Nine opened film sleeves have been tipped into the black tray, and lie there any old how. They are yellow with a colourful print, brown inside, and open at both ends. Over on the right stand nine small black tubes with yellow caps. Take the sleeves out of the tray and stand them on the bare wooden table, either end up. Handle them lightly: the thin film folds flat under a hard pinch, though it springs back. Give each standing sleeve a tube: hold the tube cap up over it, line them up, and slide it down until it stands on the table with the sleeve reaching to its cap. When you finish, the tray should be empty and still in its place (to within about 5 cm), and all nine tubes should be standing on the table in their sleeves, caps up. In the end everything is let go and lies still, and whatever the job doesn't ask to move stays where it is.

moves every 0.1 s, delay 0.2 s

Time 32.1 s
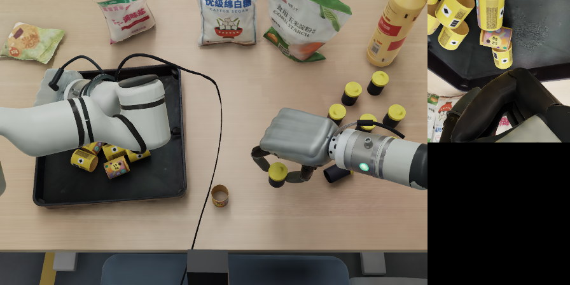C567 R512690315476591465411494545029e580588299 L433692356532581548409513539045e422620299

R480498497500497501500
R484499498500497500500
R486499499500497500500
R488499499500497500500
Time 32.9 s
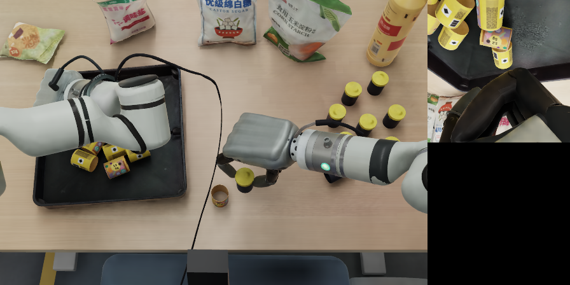C567 R501689313479590463408494538028e574589303 L433692356532581548409513539045e422620299

R493500500
R495503500
R496505500
R498504501
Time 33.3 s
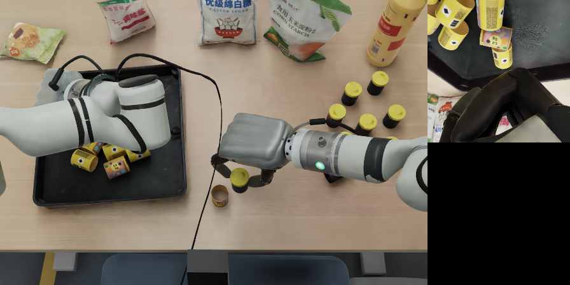C567 R499690313479590462407494537028e573589303 L433692356532581548409513539045e422620299

R499502501
hold
hold
hold
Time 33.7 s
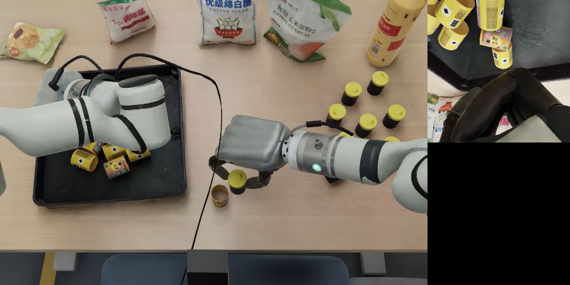C567 R499691313479590462407494536028e572591303 L433692356532581548409513539045e422620299

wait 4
R492500500 L500511500500499500500
R485501498 L499522500500497500500
R480501496 L501525498500497500500
R481503495 L502522498500496500500
R487505497 L502518499500496501500e519501501
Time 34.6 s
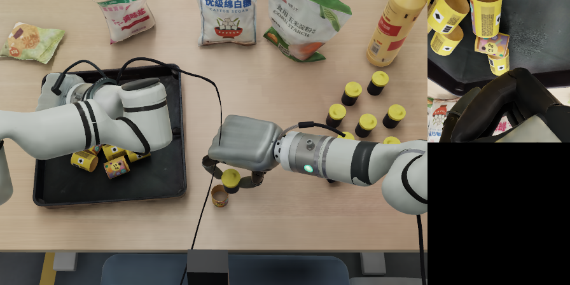C567 R494692313479590463407493537028e570593304 L432699357531581550407513535045e425621298

R494508497 L503515499500495500500e519499503
R499507500 L502511500
R500506499 L502510499499499500500
R500503499 L502507498
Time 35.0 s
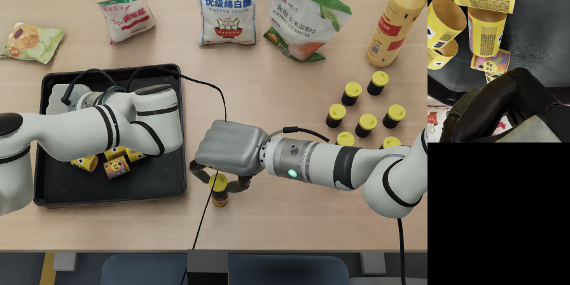C567 R491694312479590463407493537028e568595304 L432704357528581552405513530045e431623298

R500503498 L503506498
R501503499 L502507499
R501504499 L502507499e509497502
R501505499 L502507499e509496503
